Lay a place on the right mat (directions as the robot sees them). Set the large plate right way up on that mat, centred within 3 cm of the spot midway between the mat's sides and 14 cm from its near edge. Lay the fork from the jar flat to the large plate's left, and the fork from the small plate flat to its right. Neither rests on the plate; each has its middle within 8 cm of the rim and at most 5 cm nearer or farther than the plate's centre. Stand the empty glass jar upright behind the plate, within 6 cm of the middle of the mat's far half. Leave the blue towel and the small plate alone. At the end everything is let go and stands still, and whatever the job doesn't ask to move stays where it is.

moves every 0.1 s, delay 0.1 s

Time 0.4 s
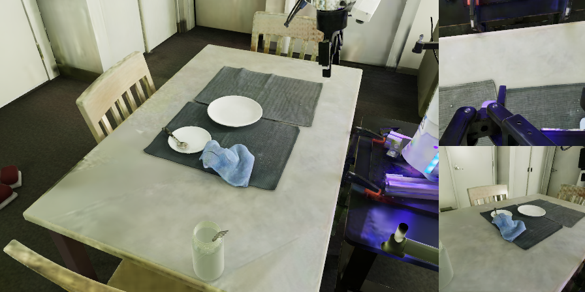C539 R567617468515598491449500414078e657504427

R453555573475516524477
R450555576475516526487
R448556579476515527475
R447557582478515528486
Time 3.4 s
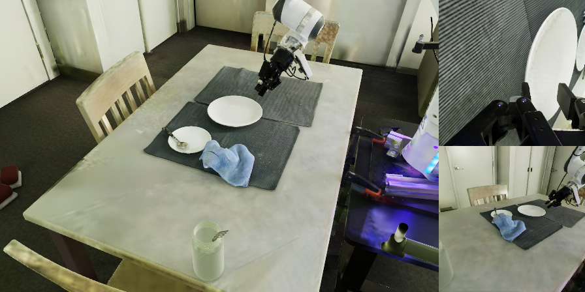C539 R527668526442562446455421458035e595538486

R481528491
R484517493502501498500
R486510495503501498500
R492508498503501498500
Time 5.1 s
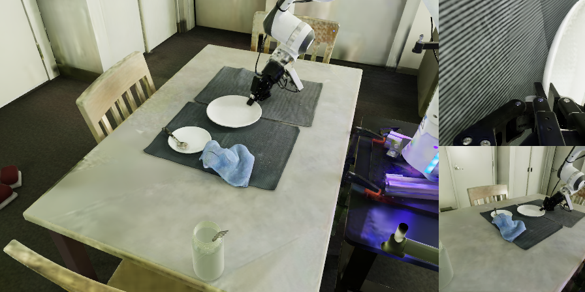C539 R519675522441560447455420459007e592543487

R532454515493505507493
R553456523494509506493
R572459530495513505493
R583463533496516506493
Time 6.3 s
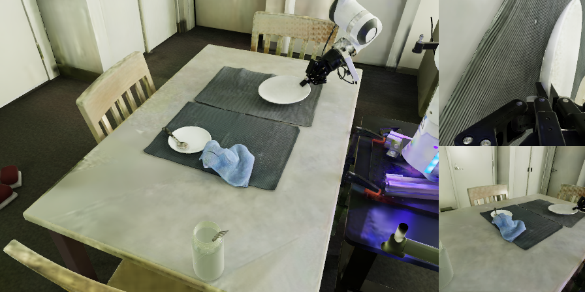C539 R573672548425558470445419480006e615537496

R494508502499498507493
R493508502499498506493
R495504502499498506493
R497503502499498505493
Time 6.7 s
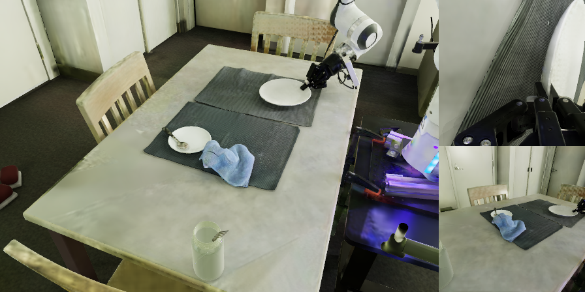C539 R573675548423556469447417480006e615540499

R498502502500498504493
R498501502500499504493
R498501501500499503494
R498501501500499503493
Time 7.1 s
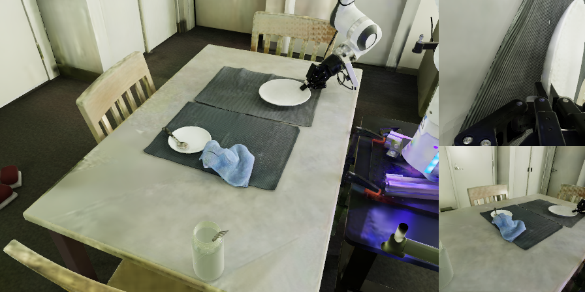C539 R572676548423555469448417480006e615541499

R498501501500499503493
hold
hold
hold
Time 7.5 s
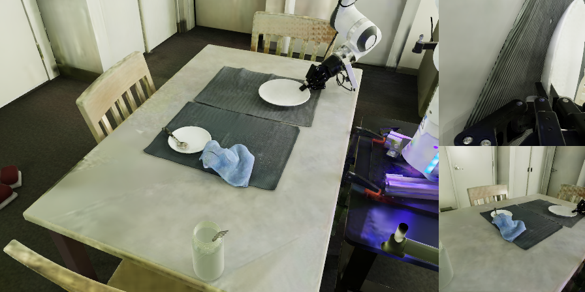C539 R572676548422554468450416480006e615542500

R499498501
R500497500
R500498500
R500498500
R500498500
R500498500
R500498500
R500498500
R500498500
R500498500
R500498500
R500498500
R500498500
R500498500
R500498500
R501498500500500500521
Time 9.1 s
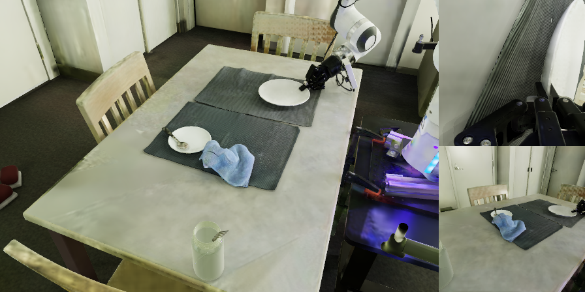C539 R572676549422553468451415480006e615543501

R501498500500500500521
R501498500500500500520
R501499499500500500510
R511499501
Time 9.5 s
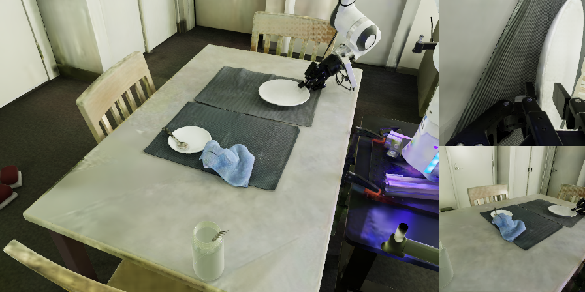C539 R571675549421553468451415479027e616542500

R520497503
R526490504499498499500
R530483504499496499500
R521473489500491497500
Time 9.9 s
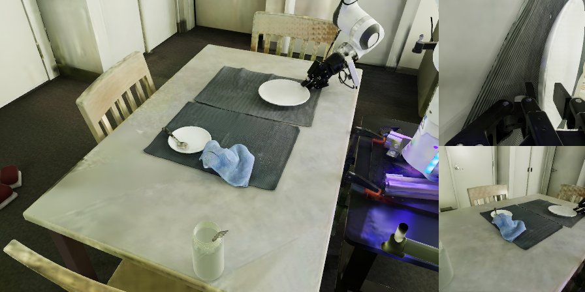C539 R576674551422554469450416479027e617541500

R512466475501487495500
R495462449503478491500
R483460428505471488500
R474463415509466485500
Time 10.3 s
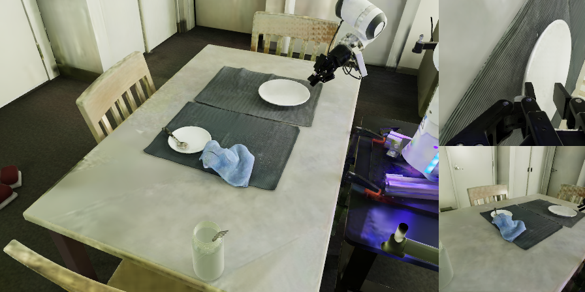C539 R579666545429558459451418469027e617534495

R471467411512463484500
R473472413515461484500
R476475417517460485500
R478478423519460488506
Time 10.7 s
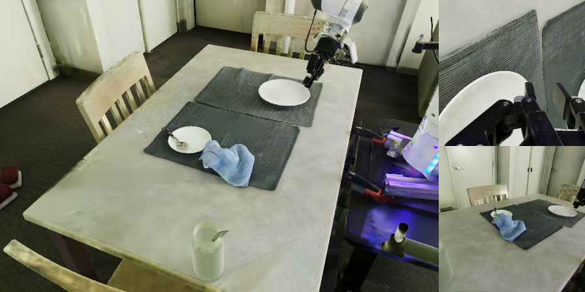C539 R568657521458571444458430442027e612521478

R478480427521460490506
R479481430522459493507
R479482432522458496500
R478483433523456499500
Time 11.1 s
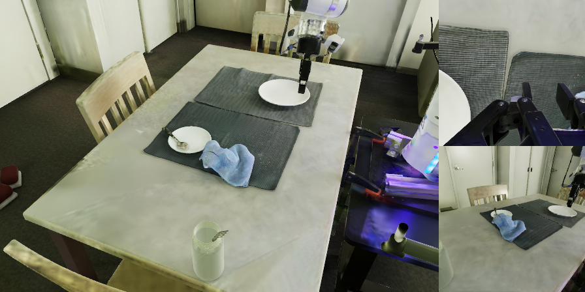C539 R559651498490585447485447417034e613512461

R477484435523455502500
R475484435522454506500
R473484434521452510500
R471484433517450514506
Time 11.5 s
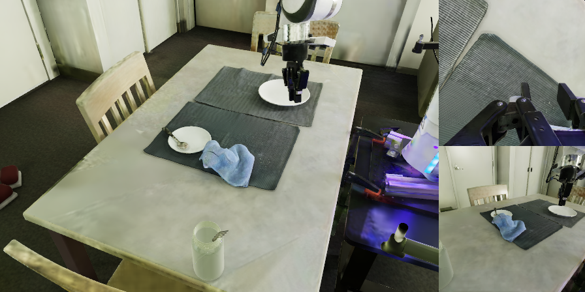C539 R548646475510595470534468411035e619506447

R470484432514448517506
R469485431510446520506
R468485430506445521500
R466486429501444519500
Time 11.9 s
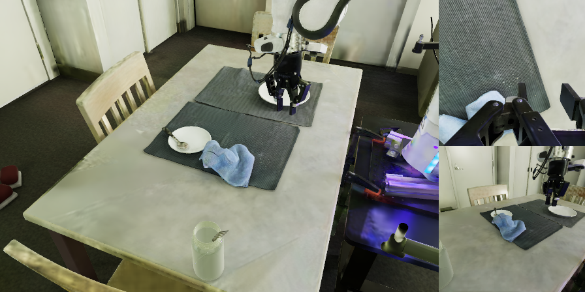C539 R538641455505598483574485435042e624504440

R463486426497443517500
R460487423492444512505
R455487421489445507505
R452489419487446502505
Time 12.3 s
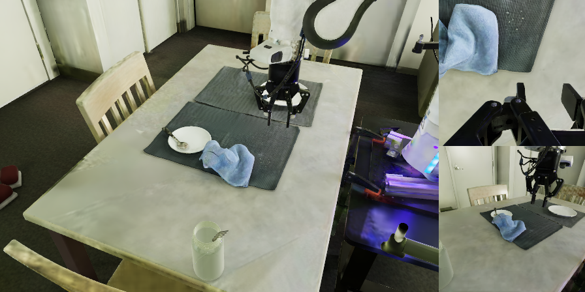C539 R528636432499598482599499487046e625504435

R449492417487447498500
R447496416487450495500
R446499415487452493500
R446501415489455492500
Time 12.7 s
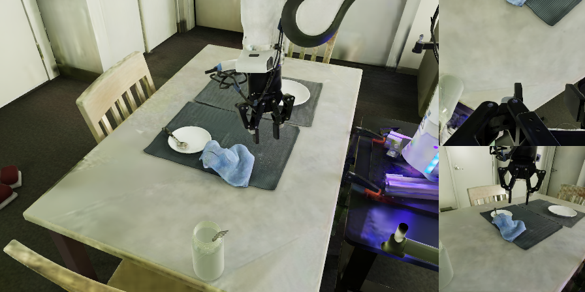C539 R516630404512596474590501543049e611508433

R445502417490458492500
R444504418493462492500
R444505418494466492500
R445508423496476494500
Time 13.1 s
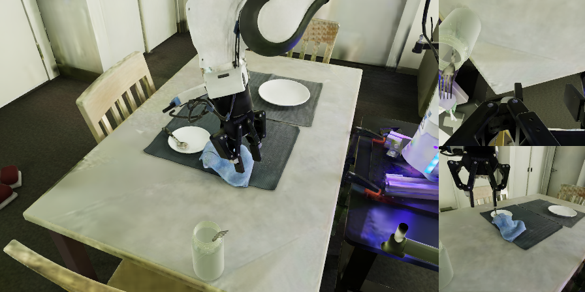C539 R505628382526593473570501572049e594518429

R447510427497485495500
R454513440499492497500
R460514451500497497500
R471512470
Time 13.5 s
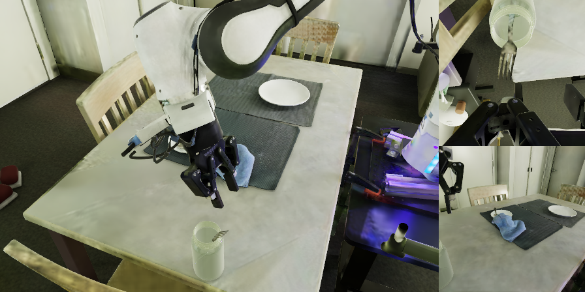C539 R492629358533591475556502583049e577535422

R480509484
R487507495
R492504500
R495504501
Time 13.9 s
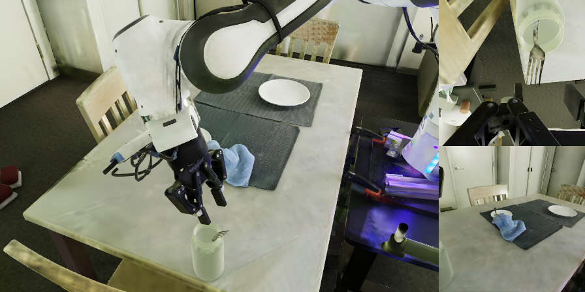C539 R488630354534591475556502583049e572542418

R497504501
R497504500
R498503499
R498502499
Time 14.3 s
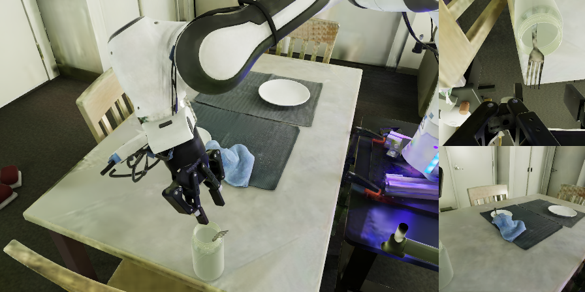C539 R487631355535591476556500583049e571544418

hold
hold
hold
hold
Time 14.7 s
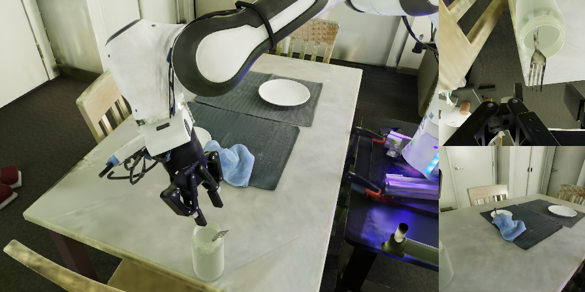C539 R487632355535591476557500582049e570546418

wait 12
R505509499500502500500
R508519497500504500500
R510526494500506500494
R510530492500507501494
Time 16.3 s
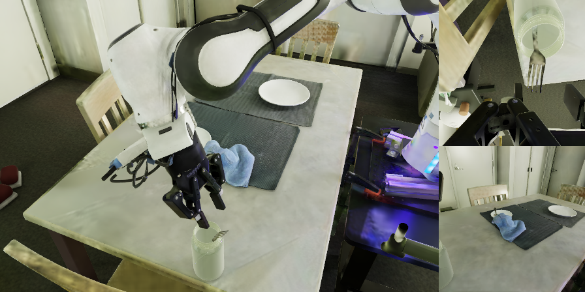C539 R488634354535590476557499582049e571545418

R509526492499506501494
R508521492498505501500
R506514492498504501500
R504510492498503501500
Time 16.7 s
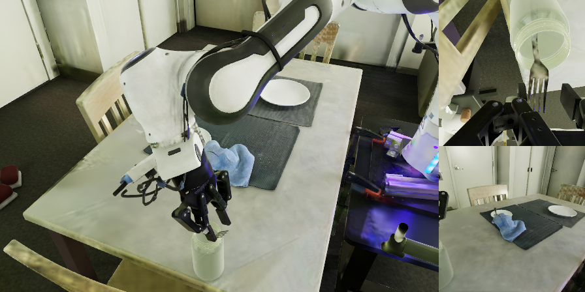C539 R491643353535591477560498580042e571545418

R502504492497503501500
R500501493497503502500
R499499494497503502500
R499498494497502501500
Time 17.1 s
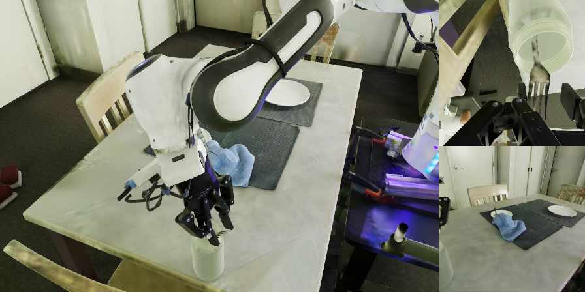C539 R492645353534591477561498580042e571544418

R499498494497502501500
R499499494497502501500
R499499495497502500460
R500499496498502500460
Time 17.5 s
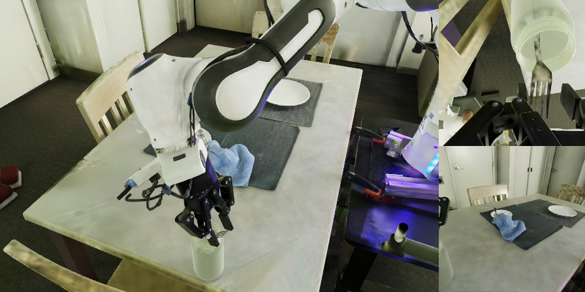C539 R492645352533591475561499579039e572543418

R500499498499501500460
R499500500499501500471
R500492501500500500478
R500485501500500500478
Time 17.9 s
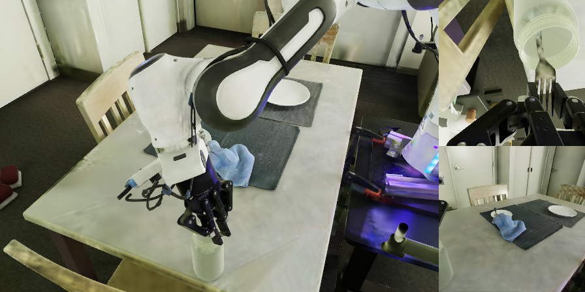C539 R492644351533591474562500578021e572543418

R501473500500500500478
R502464499
R507453498
R510444496
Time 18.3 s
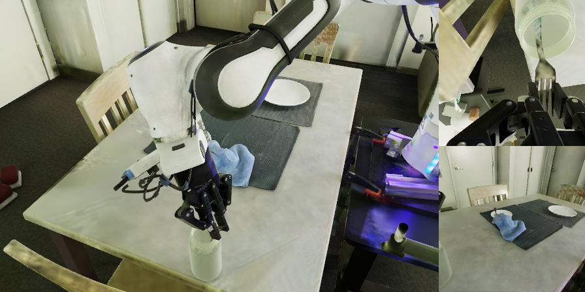C539 R491636350531591473563502578021e574539418

R514431493
R516420491
R514422493
R512429497501501498490
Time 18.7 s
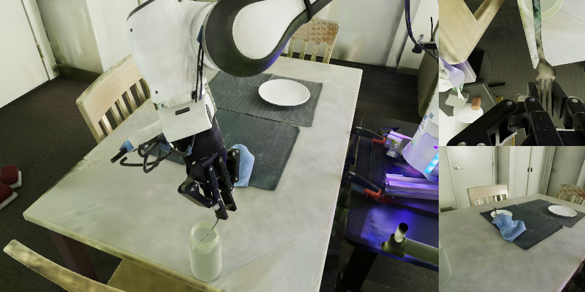C539 R495615347531591473563502578021e579532419

R510452518502507500490
R509472537503511500490
R512493565506520502490
R515507583508527504490
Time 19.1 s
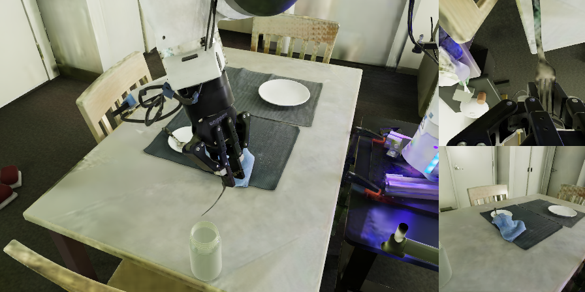C539 R497603353527592472570501572021e587524423

R519517595511535506490
R525520599513539507490
R528522598515544507490
R530523595517546506490
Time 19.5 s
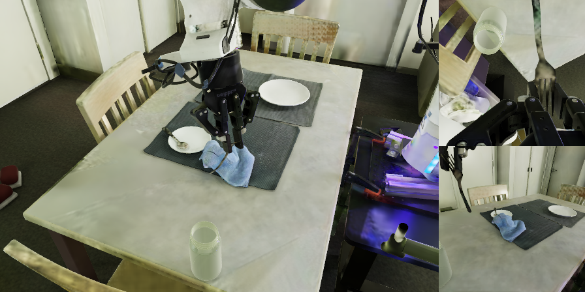C539 R498608378514596474589499546021e599514429

R529524593518549505490
R526525594521550503490
R522526593522551500490
R519527591522552498490
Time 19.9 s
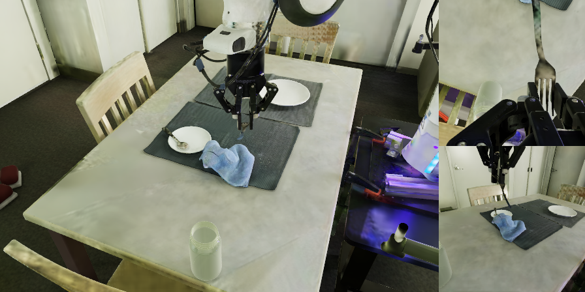C539 R507618410502600490599497488021e614506433

R515528589521552495490
R512528589520553493490
R509529589519553490490
R507532589518553487490
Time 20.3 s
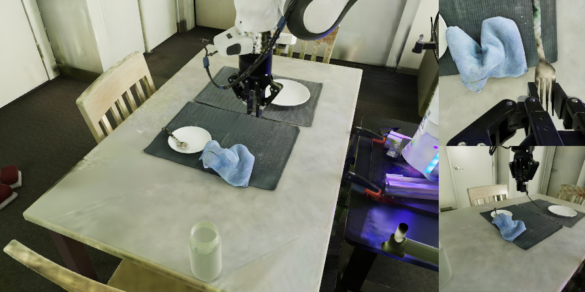C539 R514626434506600505582498442021e616506435

R506535589515551484490
R503536590513550482490
R500537591511548480490
R499539592509546480490
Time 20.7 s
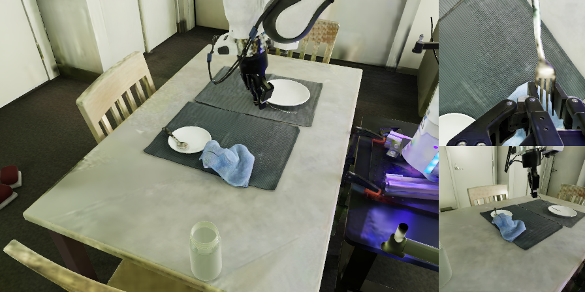C539 R521636459525597507539497408021e607510441

R498541591506543480490
R498544588503541481490
R498547585501537483490
R497549584500533484490
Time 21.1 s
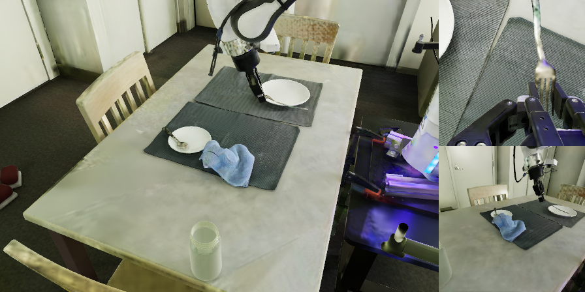C539 R526650489543590494489498401021e591523453

R496551577499523487490
R495552572499515490490
R493550554500507493490
R492546538500502494490
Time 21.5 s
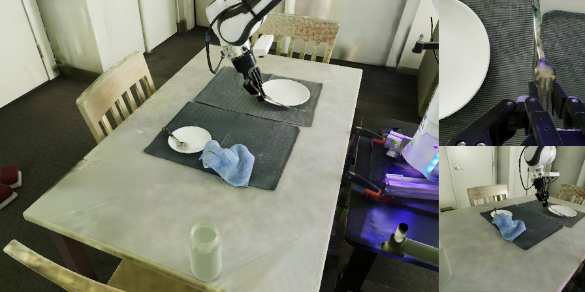C539 R530665511547586483467499406021e581537465

R490538520500499495490
R489532510500498496490
R489524506500498497490
R490519505500498498490
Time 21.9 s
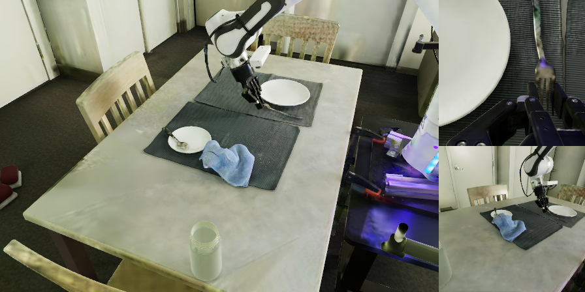C539 R530675515549585482466499406021e577547470

R490512505
R491509505
R491507505
R491506505
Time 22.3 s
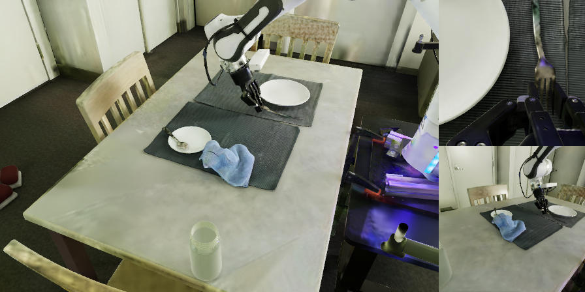C539 R529677515549585481466499406021e576549470

R491506505
R492506505
R493505504
R493502504
R493500504
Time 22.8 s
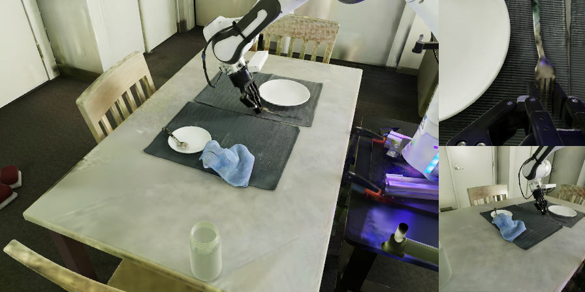C539 R529679515550584481466499406021e575551470

R495499504
R498498503
R500498502
R501498502
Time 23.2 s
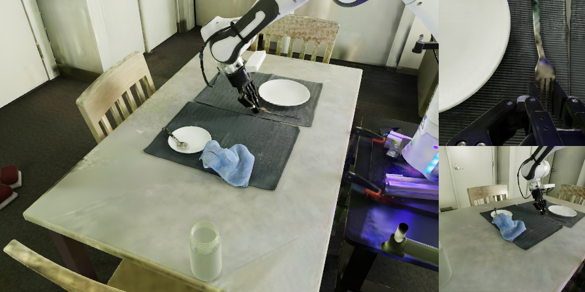C539 R527679516550585482467500406021e574553471

R501499502
R502499502
R502499502
R502499501
R502499501
R502499501
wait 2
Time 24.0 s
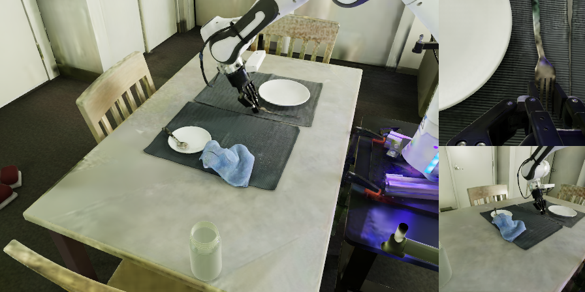C539 R527678516550585482467500405021e574553470

hold
hold
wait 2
R500499499500500500517
R500499499500500500517
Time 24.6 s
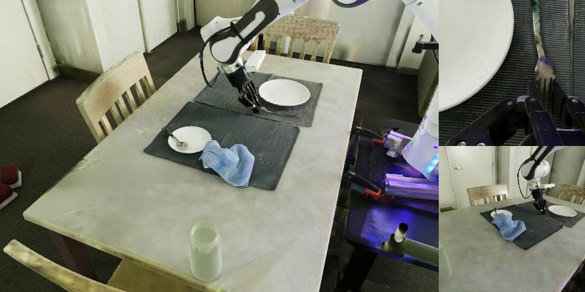C539 R527678517551584483468500405021e574553470

R499489499500500500517
R498479500500500500508
R496464490500500501500
R494451480500500502500
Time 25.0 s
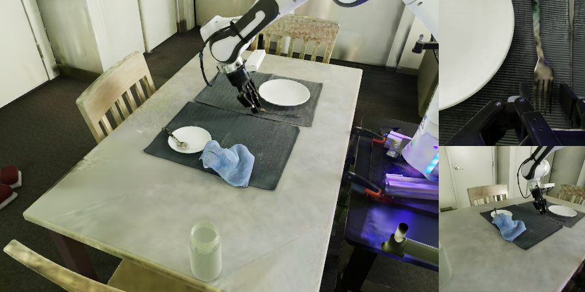C539 R526676517550585483468500405038e575550469

R490444456501500504500
R488443434501501505500
R486449415502502507510
R485456405502503508510
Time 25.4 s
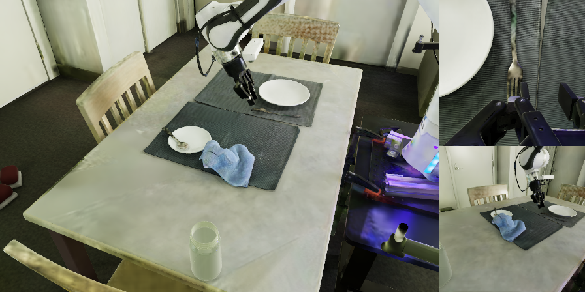C539 R522663507548586486471500404038e577542464

R484464401503504510515
R485470402503505512507
R485474403503505513512
R485476404502505513507
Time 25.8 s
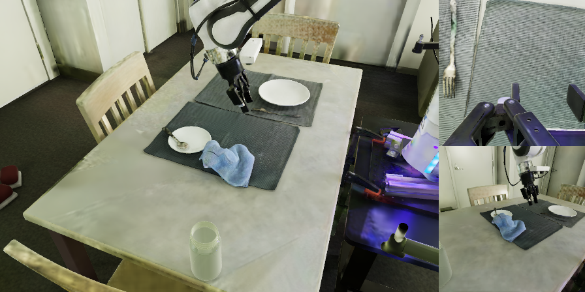C539 R513652476540591490472502404056e584528451

R484477405502505513512
R483478406502505514507
R482480406502506514512
R482481407502506514507
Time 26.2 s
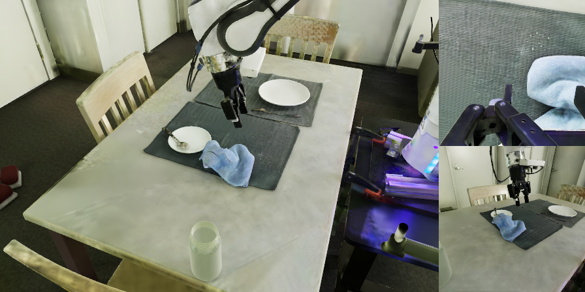C539 R507647452530595494473502404069e589521442

R482482407502506513513
R481483407502505513507
R479485408502505512510
R478486410502505512505
